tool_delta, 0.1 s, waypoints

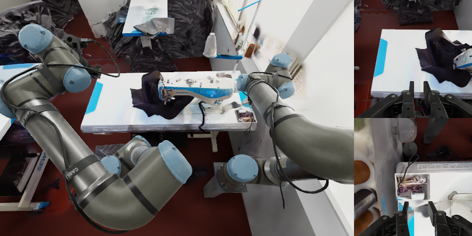R 448 764 568, 0 100 0, -100 0 -1, 38. L -386 512 543, 0 87 48, 100 -1 2, 20. Camera 928, -1 85 52, 100 2 0

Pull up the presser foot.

R495500475500500500502 L500500500500500500501
